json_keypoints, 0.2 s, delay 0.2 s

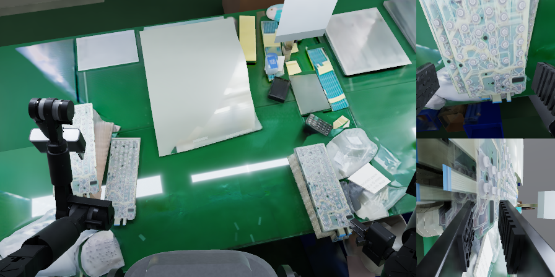R 281 -550 121, 77 48 -42, 45 7 89, 19. L 487 434 324, -4 2 -100, -2 -100 -2, 80. Camera -20 -5 1454, 44 -2 -90, -3 -100 1
{"right": {"points": [188.1, -607.4, 171.4, 272.1, -551.7, 103.3, 289.6, -549.0, 138.3]}, "left": {"points": [491.1, 430.8, 443.9, 485.8, 383.5, 323.0, 487.8, 483.5, 325.2]}}

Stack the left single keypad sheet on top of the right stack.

{"right": {"points": [186.1, -611.1, 184.8, 262.0, -556.0, 105.8, 287.2, -552.0, 148.5]}, "left": {"points": [491.2, 430.4, 444.1, 485.8, 383.3, 323.0, 488.0, 483.2, 325.3]}}
